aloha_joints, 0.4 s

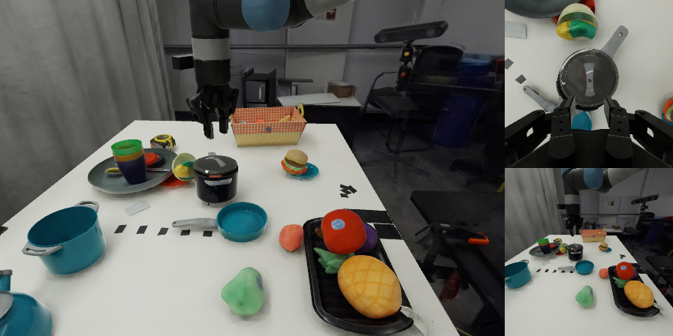R joints -212 -57 78 -111 -90 6, 664 -257 192, 1 0 -100, -62 -78 0, 36. Camera 547 338 427, 5 -87 -50, -100 -6 0
[-3.700, -1.001, 1.354, -1.931, -1.569, 0.112, 0.42]

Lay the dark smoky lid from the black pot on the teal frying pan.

[-3.703, -0.979, 1.344, -1.939, -1.569, 0.110, 0.42]
